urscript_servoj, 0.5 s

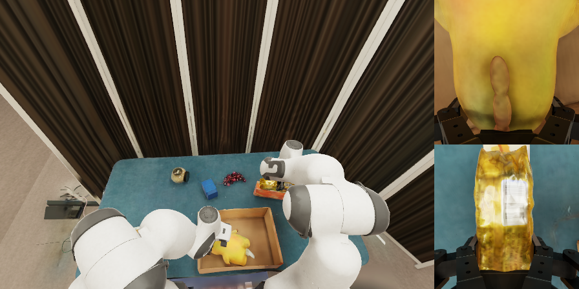R joints 9 8 -15 -137 3 145 46, 497 -311 122, 0 -1 -100, -99 17 0, 47. L joints -22 -8 -25 -174 -13 166 23, 222 49 60, 0 0 -100, -98 20 0, 71. Camera -75 12 1107, 66 1 -75, 0 -100 -1
servoj([0.1502, 0.1466, -0.2661, -2.3902, 0.0548, 2.5308, 0.7956]) # right
rq_move(115) # right
servoj([-0.3832, -0.1383, -0.4334, -3.0314, -0.2248, 2.9005, 0.3969]) # left
rq_move(43) # left

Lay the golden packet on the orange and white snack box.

rq_move(116) # right
servoj([-0.3772, -0.1277, -0.4342, -3.0245, -0.2251, 2.9035, 0.4076]) # left
rq_move(159) # left
